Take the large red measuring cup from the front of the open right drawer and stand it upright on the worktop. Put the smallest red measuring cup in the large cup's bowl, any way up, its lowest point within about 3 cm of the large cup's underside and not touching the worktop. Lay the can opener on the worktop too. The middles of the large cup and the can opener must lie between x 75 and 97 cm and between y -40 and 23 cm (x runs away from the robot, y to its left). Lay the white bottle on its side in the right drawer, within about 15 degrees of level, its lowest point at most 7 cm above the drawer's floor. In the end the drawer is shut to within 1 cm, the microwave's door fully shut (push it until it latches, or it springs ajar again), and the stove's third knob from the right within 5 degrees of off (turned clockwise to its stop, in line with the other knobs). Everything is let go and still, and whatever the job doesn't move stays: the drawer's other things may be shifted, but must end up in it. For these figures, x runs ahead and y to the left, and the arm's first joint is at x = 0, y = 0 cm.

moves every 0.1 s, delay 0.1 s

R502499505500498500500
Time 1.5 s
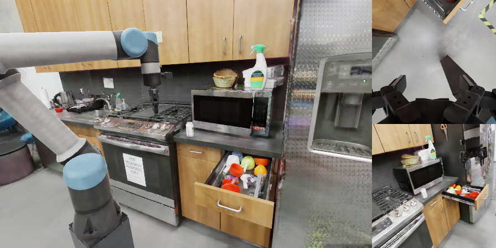C518 R466545435501600498524498403085

R509498518500493499500
R517497539501486497500
R523498562501478495500
R522502585502472494500
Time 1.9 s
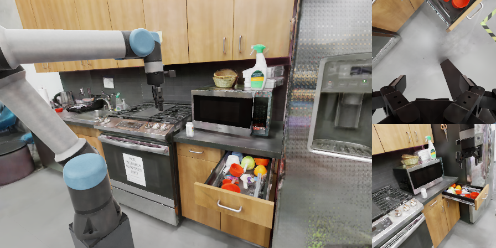C518 R471544447504600500538498408085

R516509606502467494500
R504519625503464493500
R488529639503461492500
R467541646503460492500
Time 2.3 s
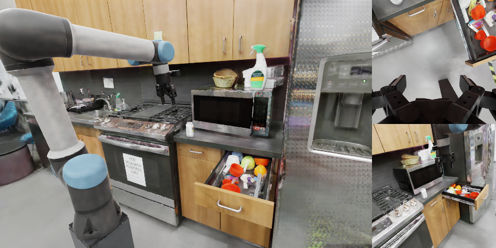C518 R474550491512599508574496433085

R472530593501475495500
R458537589502476495500
R442545596503473494500
R447542583502476495500
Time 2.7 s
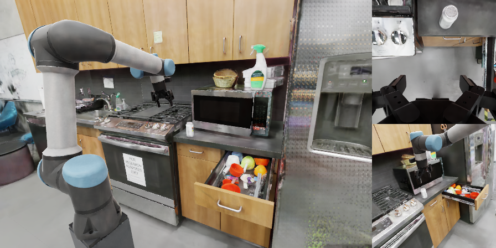C518 R455566535516597518594491468085

R442543570502479496500
R434546567502479496500
R414558579503474495500
R430547554502480496500
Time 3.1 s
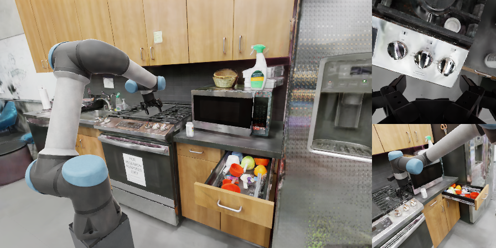C518 R433580558515596524599487492085

R454532530501488498500
R479515512500495499500
R495505502
R500502499
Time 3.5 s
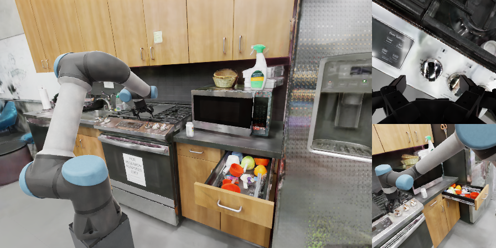C518 R421587565514595527599485502085

R500502499
R500502499
R500502499
R500502499
R500502499
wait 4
R500504501500499500479
R500506503500498500479
R499507503500498499481
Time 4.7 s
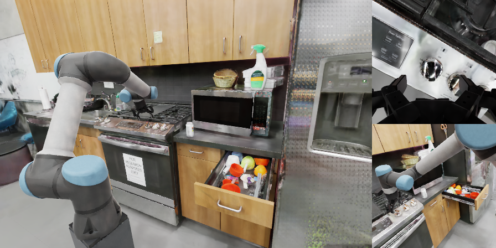C518 R421589565514595527599484503066

R500506503500498499474
R500505503500499500479
R500505503500499500481
R500503502500499500495
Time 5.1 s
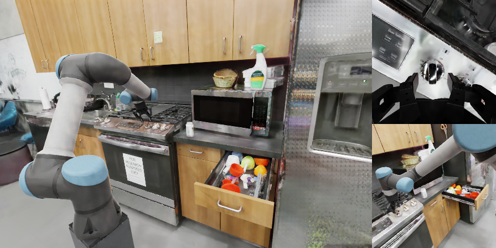C518 R421591566514595527599484505043

R501502502500499500478
R501503502500500500478
R501503502500500500480
R501503502500500500494
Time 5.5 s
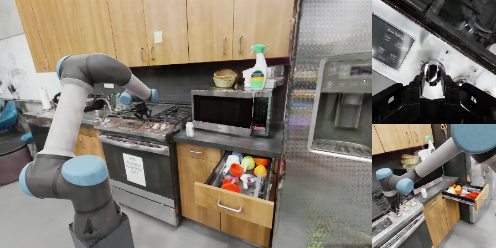C518 R421593566514595527598483506021

R501502502
R501502503
R501500503
R501500503
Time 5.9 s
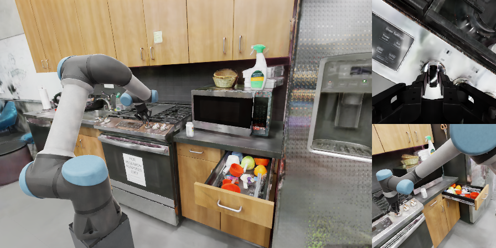C518 R421594567514595527598483506021

R501500502
R501501502
R501501502
R501502502
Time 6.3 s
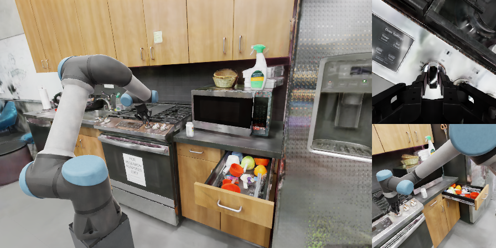C518 R421595567514595527598483506021

R501502502
R501501502
R501501502
R501500502
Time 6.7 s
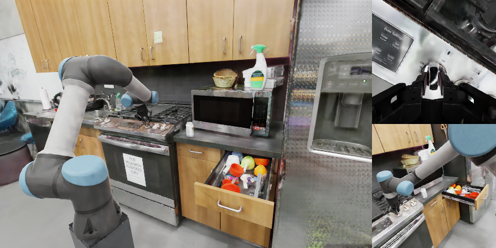C518 R422596567514595527598483506021

R501499502
R501498502
R501498502
hold
hold
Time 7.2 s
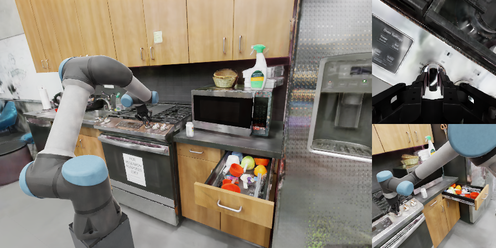C518 R422596568514595527598484506021

hold
R501500500501508502500
R501500500503516505500
R501500500503521506500
R501500500503521506500
R500499499503521506500
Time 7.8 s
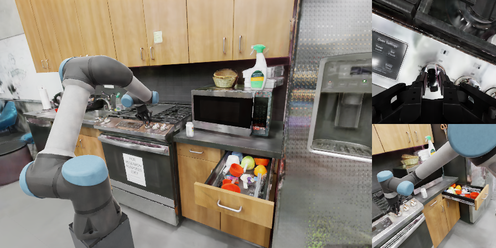C518 R422596568514595527598490484021

R500499499504522506500
R500499499504521506500
R501498500503521506500
R500498499503521506500
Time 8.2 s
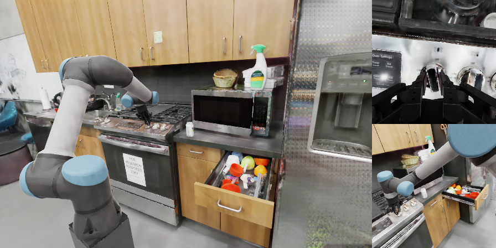C518 R422596568514595527591499458021

R500498499503521506500
R500499499503516504500
R500498500502512503500
R500498500501505501500
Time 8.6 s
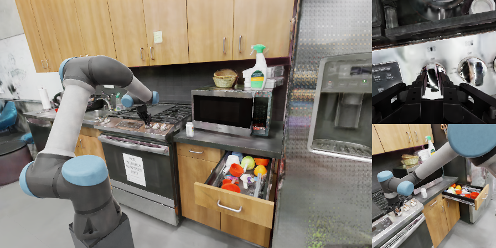C518 R422596568514595527579506439021

R500498499
R500498499
R500498499
R500498500
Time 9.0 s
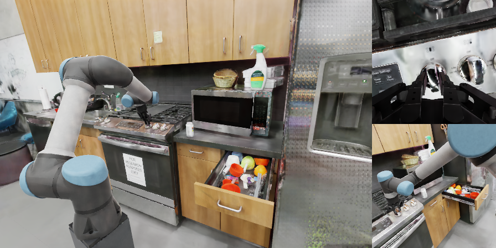C518 R422596568514595527578506438022

R500498500
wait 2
R498489497499494498508
R496479494498487496508
R505463484502487494511
R514455476506491493500
R527453468510496492500
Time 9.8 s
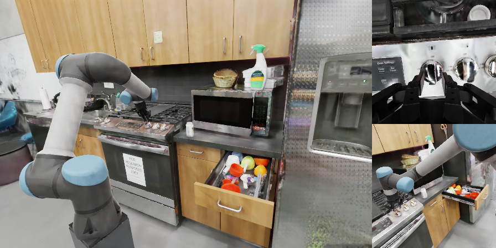C518 R424586563516594531586502449033

R533458467512497492500
R538461466513499492500
R538461466514499492500
R538460466513499492500
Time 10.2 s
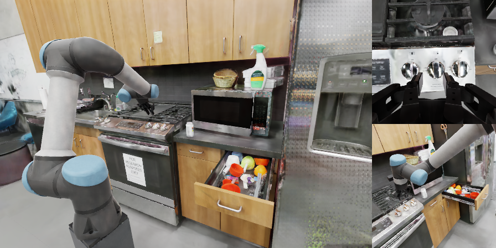C518 R437571551524586545587501451033

R538461466513499492500
R537461466513499492500
R537462466514499492500
R537461466514498492500
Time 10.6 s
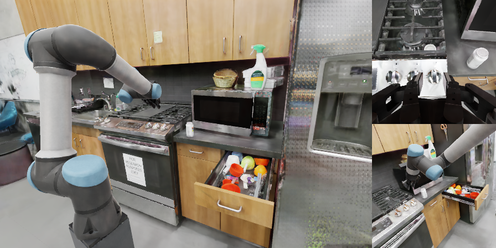C518 R453556537532572561588501453033

R537461466513498492500
R523475478508499495500
R509489491503500498500
hold
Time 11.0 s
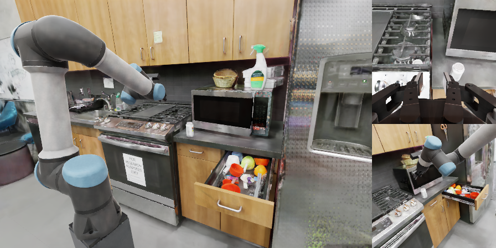C518 R460548530535564568589500454033

hold
hold
hold
R508503504
R533511513
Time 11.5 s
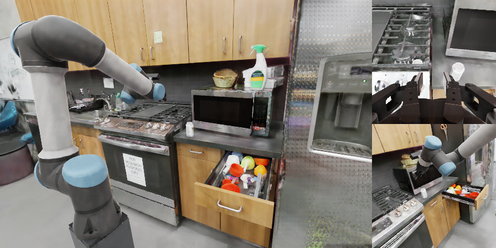C518 R461548530535565568589500454033

R570523524
R609536530
R640550525501499500500
R598536513
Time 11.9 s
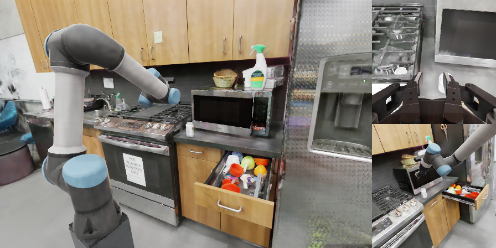C518 R501562540535564568589500454033

R608544501502500500500
R629555487502500499500
R614549486
R606551473502500499500
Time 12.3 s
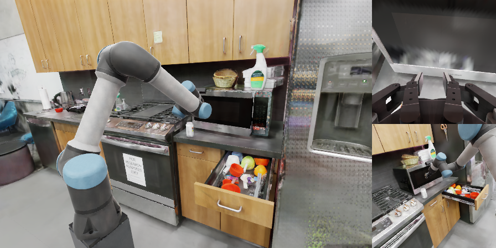C518 R538577538535563569589501454033

R610556460504500498500
R596550463503500498500
R575543461503500498500
R563539462
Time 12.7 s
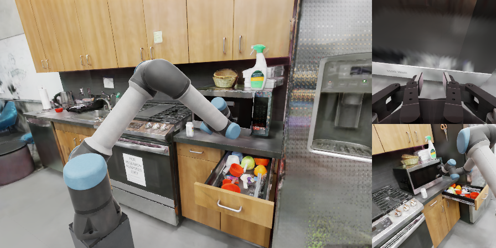C518 R568593527536559572589500455033

R563539460502501498500
R526518482
R506505495
hold
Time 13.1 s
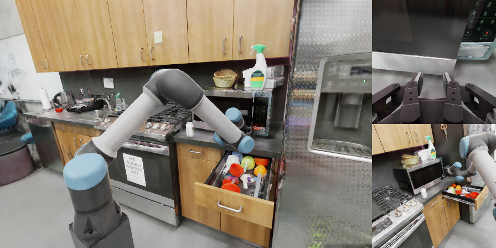C518 R584602518538557573589500454033

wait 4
R504501505
R506501510
R508501514
R506501514
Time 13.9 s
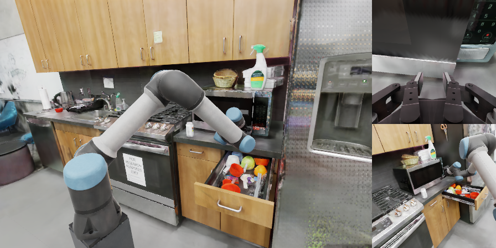C518 R586602520538557573589500454033

R506502513
R505502512
R504502510
R504502509
